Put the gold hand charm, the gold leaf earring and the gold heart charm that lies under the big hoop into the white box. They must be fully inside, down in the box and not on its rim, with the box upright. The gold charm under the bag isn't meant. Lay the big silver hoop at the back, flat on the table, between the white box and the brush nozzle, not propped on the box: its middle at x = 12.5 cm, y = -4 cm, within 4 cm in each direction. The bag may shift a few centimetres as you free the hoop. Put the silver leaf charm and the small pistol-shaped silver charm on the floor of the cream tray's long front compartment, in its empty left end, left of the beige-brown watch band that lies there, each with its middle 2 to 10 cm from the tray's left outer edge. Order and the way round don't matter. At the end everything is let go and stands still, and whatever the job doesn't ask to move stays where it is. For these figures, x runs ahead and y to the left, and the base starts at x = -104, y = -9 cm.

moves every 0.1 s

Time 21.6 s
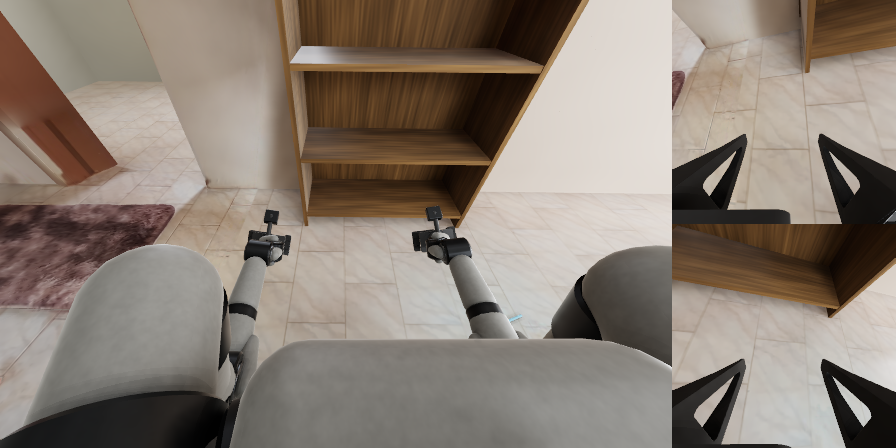C546 R584656386511564576598480502089e574606267 L444660383488567573598519499089e455605266

R500493500e500493500 L500493500e500493500
R497488499e499486500 L501486501e500486500
R497483499e499481499 L501480501e500480500
R498480499e499479500 L501478500e500479500
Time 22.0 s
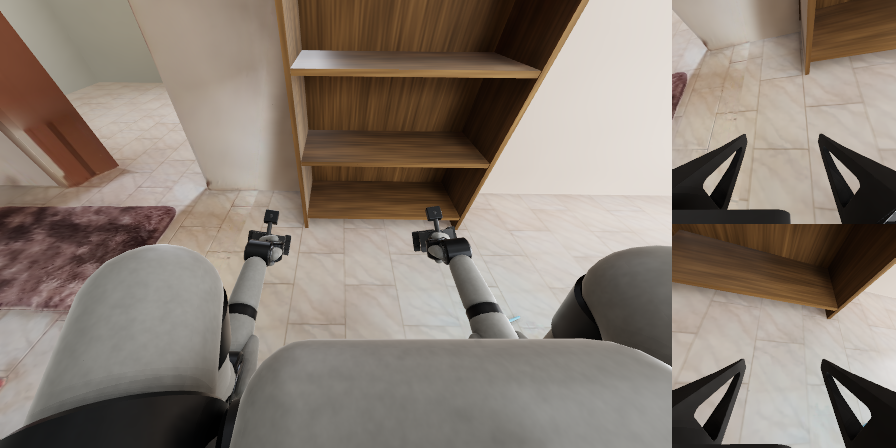C546 R586656382512564576598480502089e576606263 L445660379488567573598519499089e456605262

R498480499e499479499 L500478500e501478500
R497480499e499479500 L500478501e500478500
R498480499e499479500 L501478501e500478501
R498480500e499479500 L501478500e500478500
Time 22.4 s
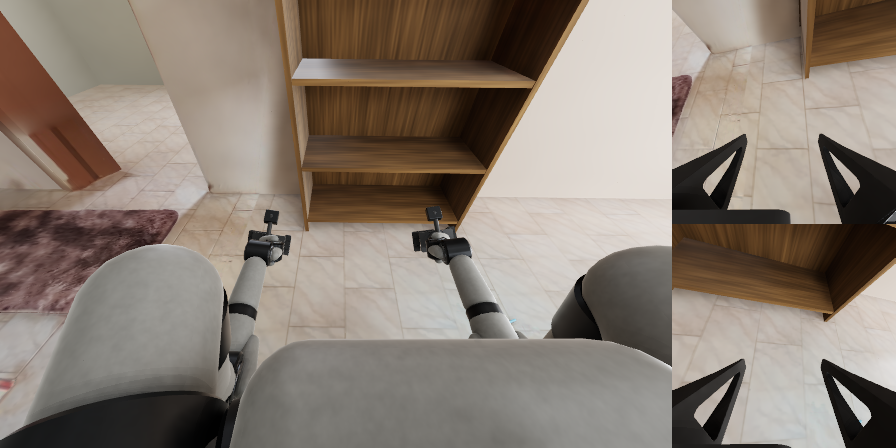C545 R584653387512564576598480501089e573603268 L443657384488567573598519499089e454603268

R498480500e499479500 L500478500e501478500
R498479499e499479500 L500478501e500478500
R498479499e499479499 L501478501e500478500
R498480499e499479500 L501478501e500478500
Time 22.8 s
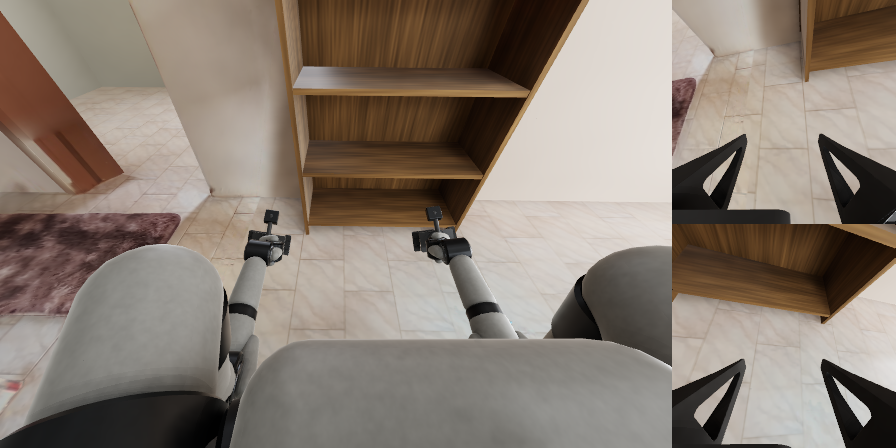C546 R582652389512564576598480502089e572602270 L442656386488567573598519499089e453602269

R498479500e499478500 L500478500e501478500
R498479500e499478500 L499478500e500478500
R498480499e500479500 L501478501e500478500
R498480499e500479500 L501478501e500479500
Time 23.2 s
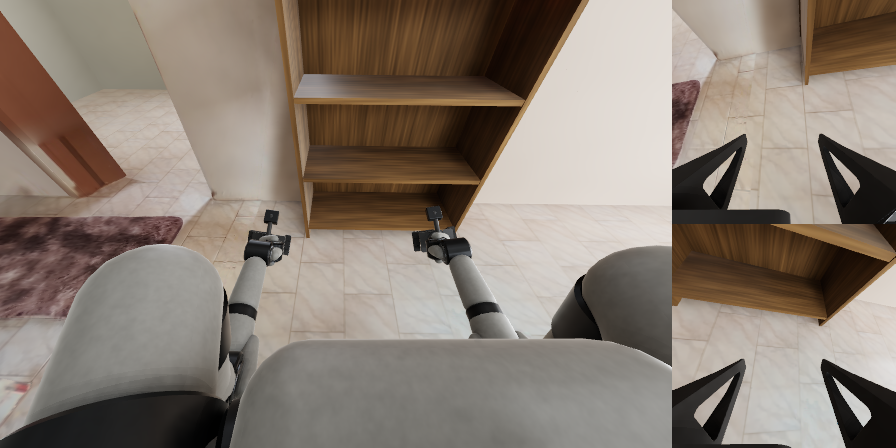C546 R584650387512564576598480501089e573600268 L443654385488567573598519498089e454600268

R498480499e499479500 L501478500e501479500
R498480499e499479500 L501478500e500478500
R497480500e499478500 L501478501e500478500
R498480500e499479500 L500478501e500478500
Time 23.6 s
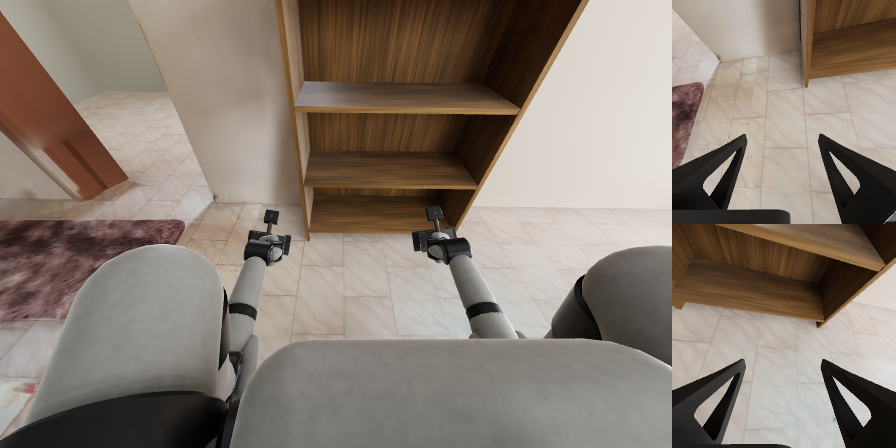C546 R585655382512564576598480501089e574604264 L444659380488567573598519499089e455604263

R498479499e499479500 L500478500e500478500
R498480499e499479499 L500478500e500478500
R498480499e499478500 L500478500e500478500
R498479499e499479500 L500478501e500478500
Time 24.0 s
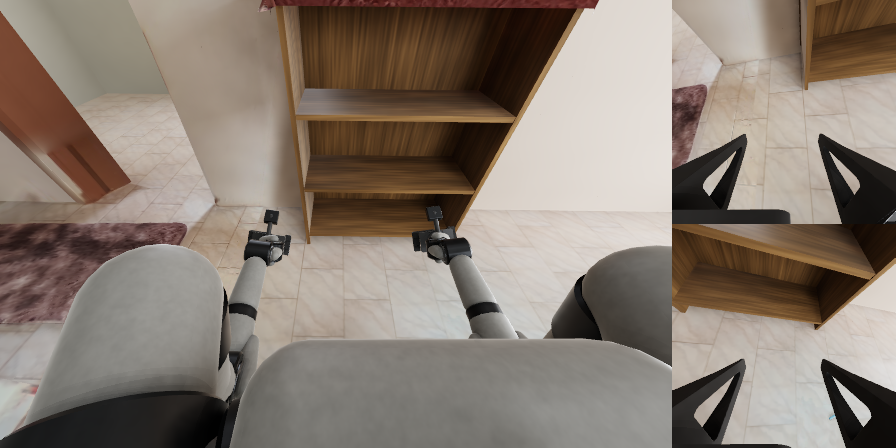C545 R588650386512564576598480501089e577599268 L447653384488567573598519498089e458599268

R498479499e499479500 L501478501e500478500
R498479500e499479500 L501478501e501479500
R498479500e499478500 L500478500e500479500
R498480500e499478500 L501478500e500478500
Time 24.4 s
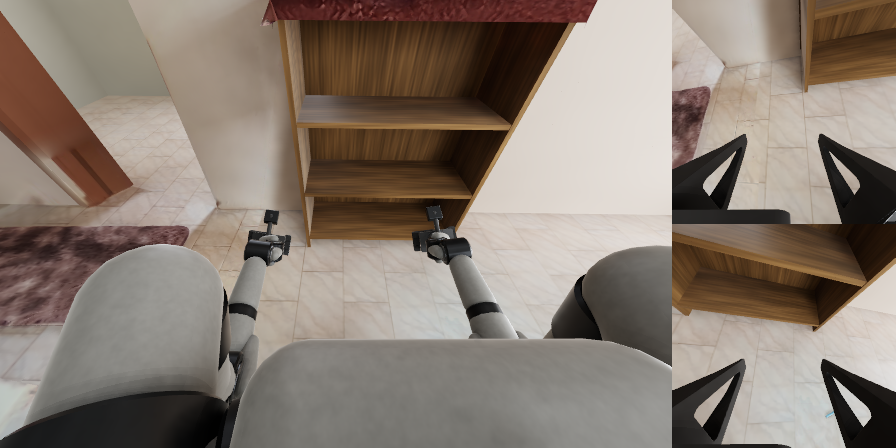C546 R585653387511564576598480502089e575602268 L444657384488567573598519499089e456602267

R498480499e499478500 L500478500e500478500
R498480499e499479499 L500478501e500478500
R498480499e499479500 L501478501e500478501
R498480499e499479500 L501478501e500479500
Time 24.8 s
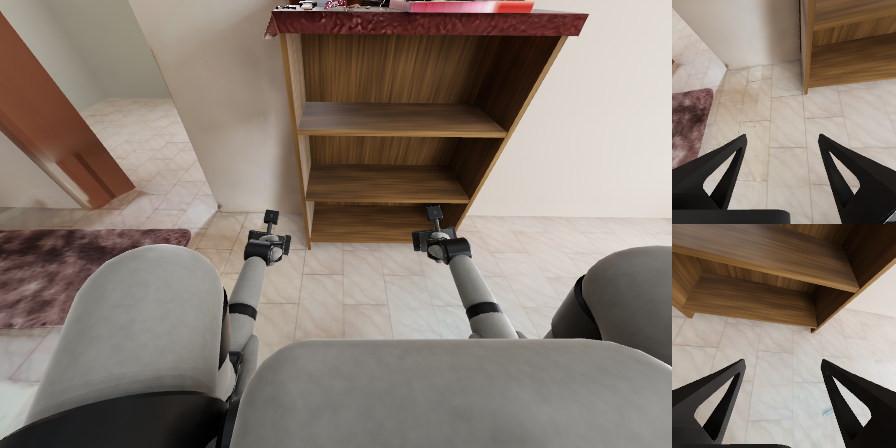C545 R582657385511564576598480502089e572607266 L441661381488567573598519499089e453607265

R498479500e499479500 L500478500e500479500
R498480500e499479500 L500478501e500478500
R498480499e500478500 L500478500e500478500
R498479499e500478499 L500478500e500478500
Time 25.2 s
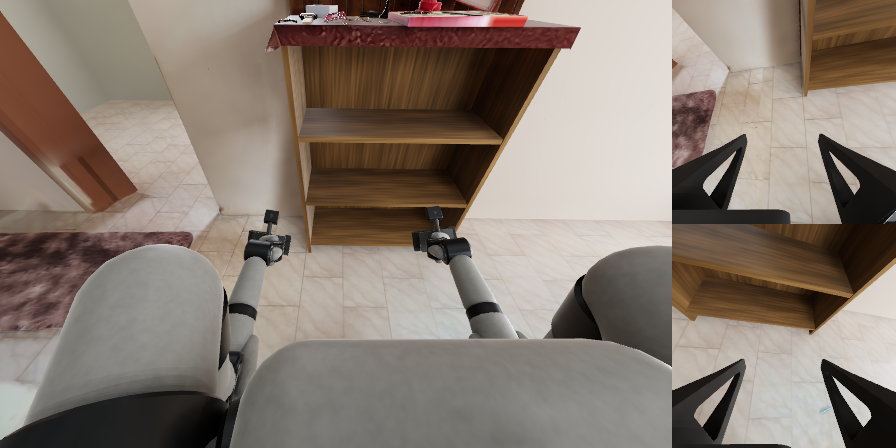C546 R583651386512564576598480502089e572601268 L442655384488567573598519499089e453600267

R498479499e499479500 L500478500e500478500
R498480499e499479500 L500477501e500478500
R498480499e499479500 L500478501e500478500
R498480500e499479500 L500478501e500478500
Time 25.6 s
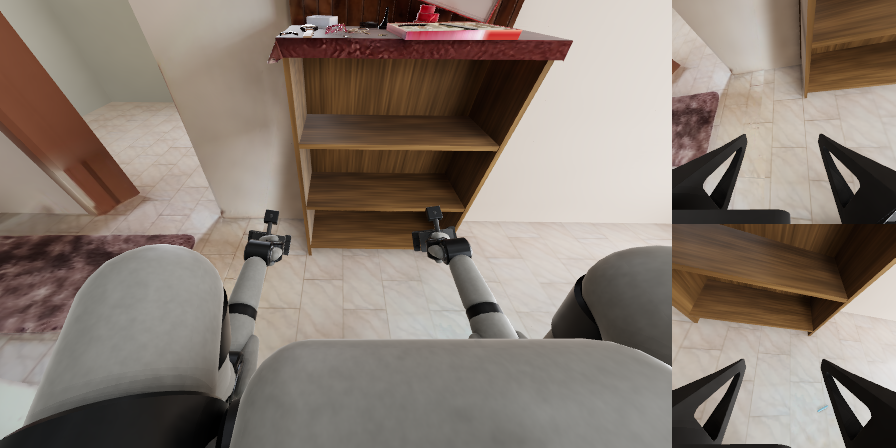C546 R586660386511564576598480502089e577609267 L445663383488567573598519500089e457609266

R498480500e499479500 L501478501e500478500
R498480499e499479500 L501478500e501478500
R498480499e499478499 L500478500e501478500
R498479499e499478500 L501478500e500478500
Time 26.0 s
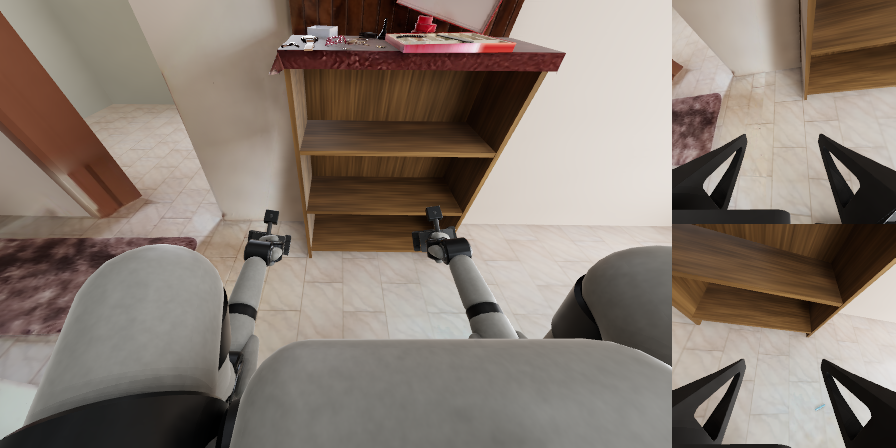C546 R582655386512564576598480502089e572605267 L442659383488567573598519499089e453604266

R498479500e499479500 L501478501e500478500
R498480500e499479500 L500478501e500479500
R498480499e499479500 L500478501e500479500
R498480499e499479499 L501478501e500478500
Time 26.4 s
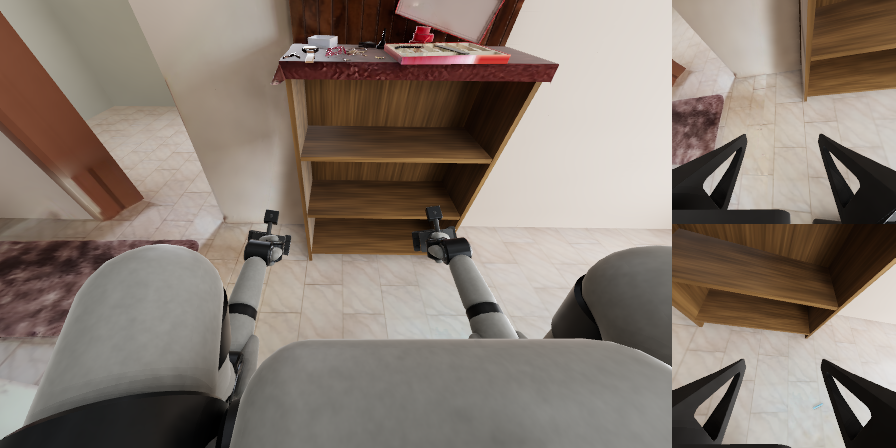C546 R583652386512564576598480501089e572602268 L442656384488567573598519498089e453602268

R498480499e499478500 L501478500e500478500
R498480499e499478500 L500478500e501478500
R498479499e500478500 L500478500e500478500
R498479500e499479500 L501478501e500478500
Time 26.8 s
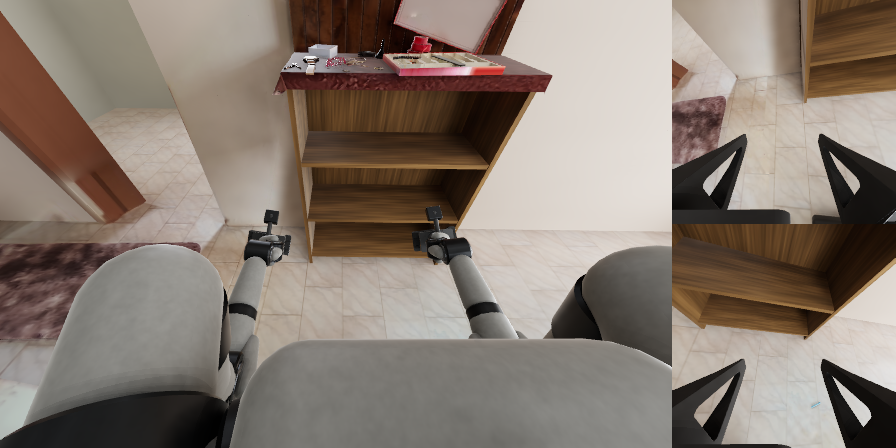C546 R585653386511564576598480503089e575603267 L444657382487567573598519500089e456603265

R498480500e499479500 L500478501e500479500
R498480499e499479500 L500478501e500479500
R498480499e499479499 L501478500e501478500
R498480499e499478500 L501478500e500478500
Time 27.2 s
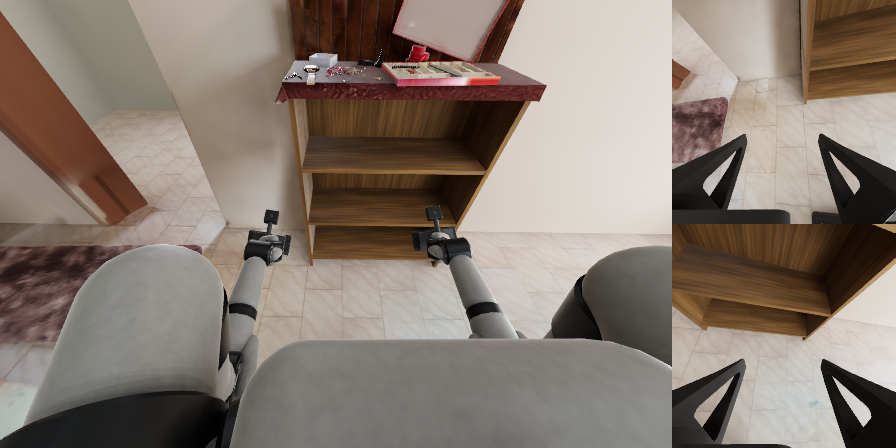C545 R584654386512564576598480501089e573604268 L443658384488567573598519499089e454604267

R498480499e499478500 L501478501e500478500
R498486499e499485500 L501484501e500484501
R498493499e499492500 L501491500e500492500
R498498500e499497500 L500496500e501497500
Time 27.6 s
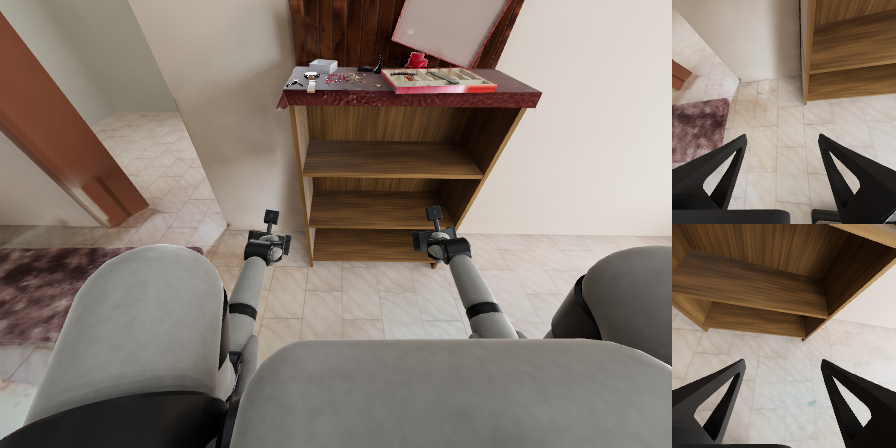C546 R584654385512564576598480502089e574604267 L443658383488567573598519499089e454604266

R498499500e499498500 L499498501e500498500
R498500499e499499500 Le500498501
R498500499e499499500 Le500499500
hold
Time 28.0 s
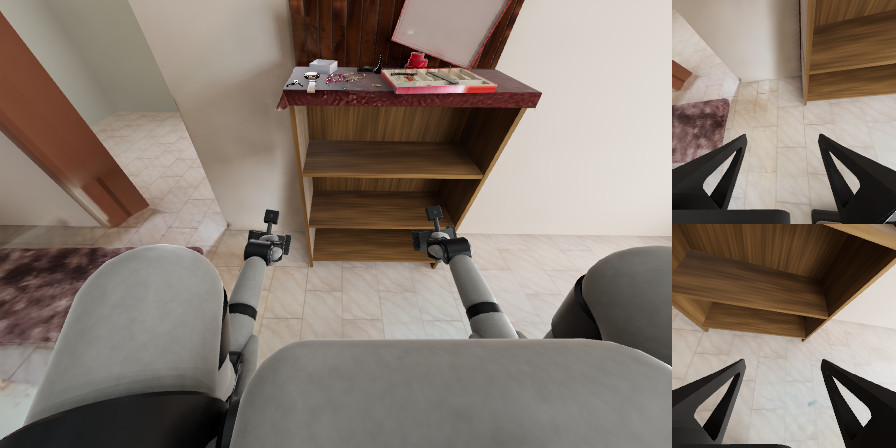C546 R584654385512564576598480502089e574604267 L443658383488567573598519499089e454604266

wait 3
R500493500e500492500 L500492500e500492500
R500486500e500485500 L500486499e500485500
R500480500e500480500 L501480500e500480500
R500479500e500479500 L500478500e500479500
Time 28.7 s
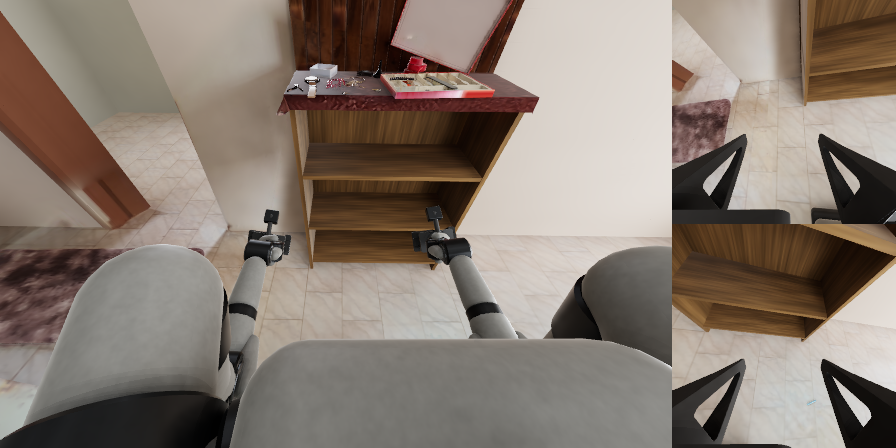C546 R584657383512564576598480501089e573607265 L443661382488567573598519498089e454607265

R500478501e500478501 L500478500e500479500
R500478501e500478501 L500478500e500478500
R500479500e500478500 L500478500e500478500
R500479500e500478500 L500478500e500478500
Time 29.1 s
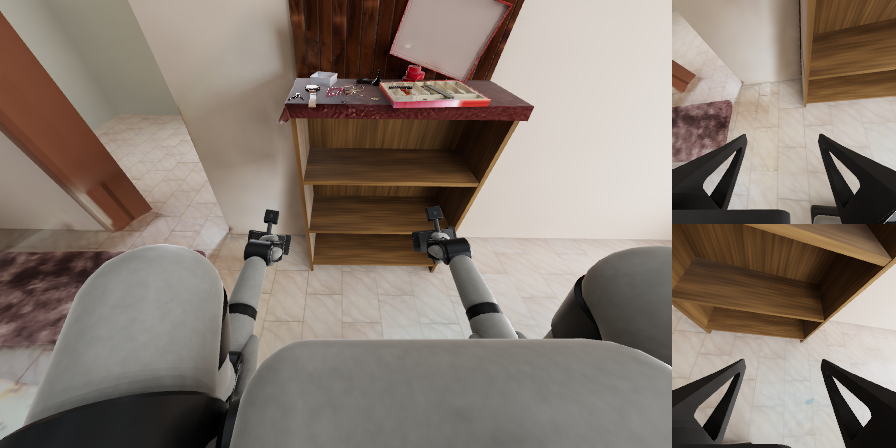C546 R584652386512564576598480501089e573601268 L443655384488567573598519499089e454601268

R501478500e500478500 L500478500e500478500
R500478501e500478500 L501478500e500478500
R500478501e500478501 L501478500e500479500
R500477501e500478500 L500478500e500479500
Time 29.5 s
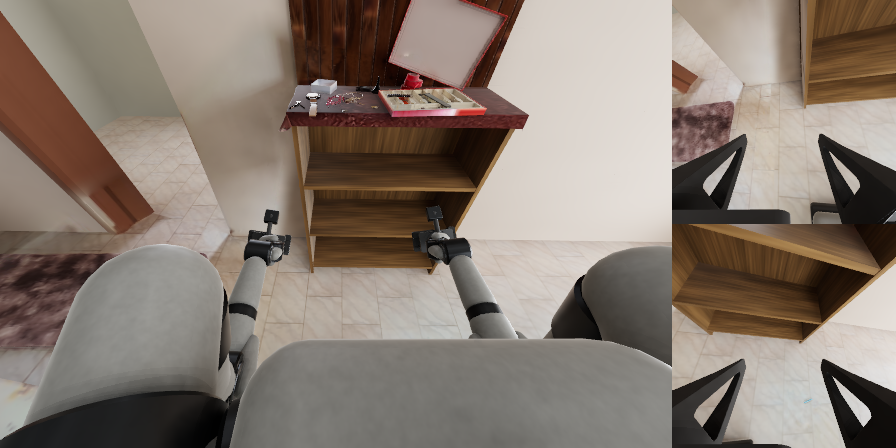C546 R585654385512564576598480501089e574604267 L444658384488567573598519499089e455604267

R500478500e500478500 L499478500e500478500
R500479500e500478500 L500478500e500478500
R500478501e500478501 L500478500e500478500
R500477501e500478501 L500478500e500478500
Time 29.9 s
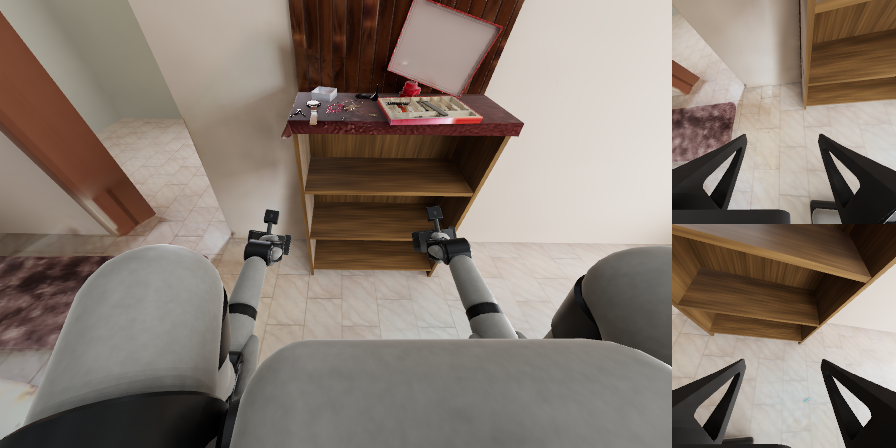C546 R588654389512564576598480502089e578604270 L448658387488567573598519499089e459604270

R500478501e500478500 L500479500e500478500
R500479500e500478500 L500478500e500478500
R500478500e500478500 L500478500e500479500
R500478501e500478500 L500478500e500479500
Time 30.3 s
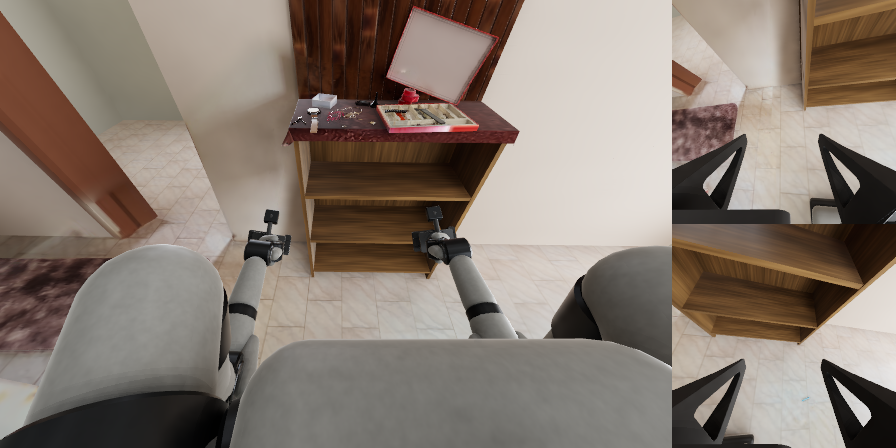C547 R584656381512564576598480501089e573606262 L443659380489567573598519498089e454606263

R500478501e500478501 L500478501e500478500
R500481501e500481500 L500481500e500482500
R500488500e500488500 L501488500e500489500
R500495500e500494500 L500495500e500494500
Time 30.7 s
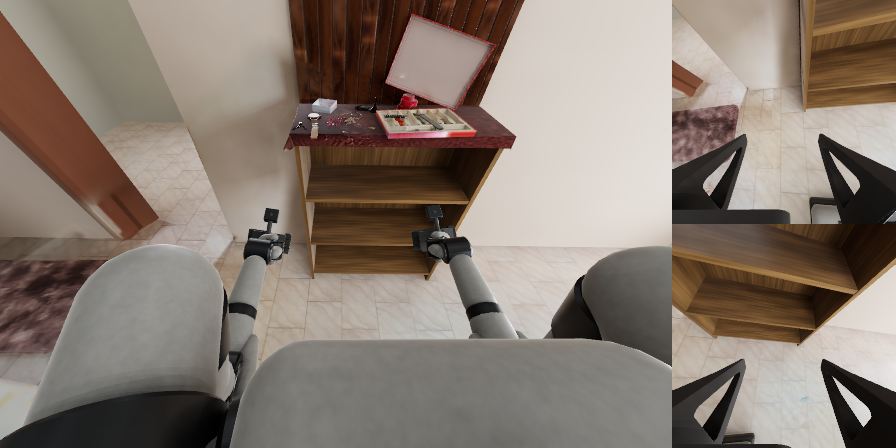C546 R586651384512564576598481501089e576602265 L446655383489567574598519499089e456602265

Re499495501 L498499500e500495501
Re499495501 Le501496501
Re499495501 Le501496500
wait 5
R498493496499495498500 L501492497498505502500
R496486492497491496500 L503484494497510504500
R494476486496484493491 L506470492495518507495
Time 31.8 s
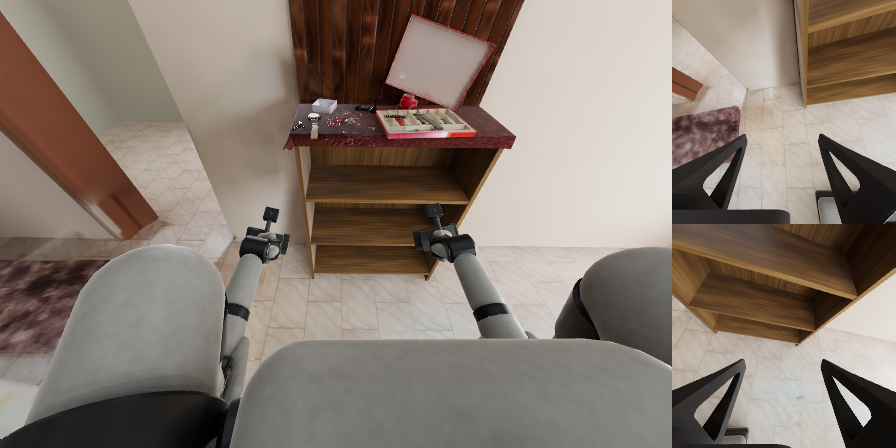C546 R585647382508565575597476510087e581600263 L446651380492569572597523489088e450600264

R492471480494479492491 L507464489493523509495
R492467474492475489489 L505457487492526511492
R492464472492472487494 L504451487492528512495
R490462471492471487490 L506450487492529512493
